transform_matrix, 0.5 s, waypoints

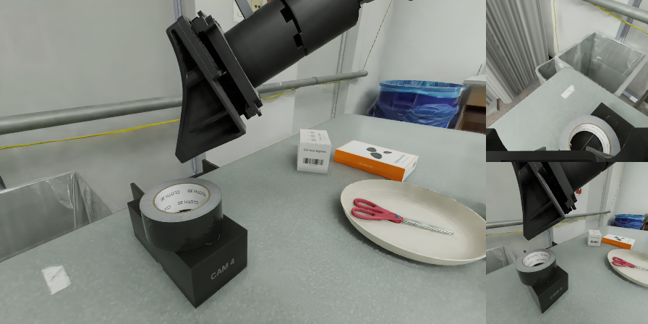R 486 413 224, 65 55 -52, 65 -76 1, 48. Camera 280 565 317, 59 -69 -42, -76 -65 0
matrix: 0.395 0.647 0.652 0.486 0.343 -0.763 0.548 0.413 0.852 0.008 -0.523 0.224; gripper: 0.048

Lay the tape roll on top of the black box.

matrix: 0.404 0.647 0.647 0.485 0.352 -0.763 0.542 0.412 0.844 0.008 -0.536 0.220
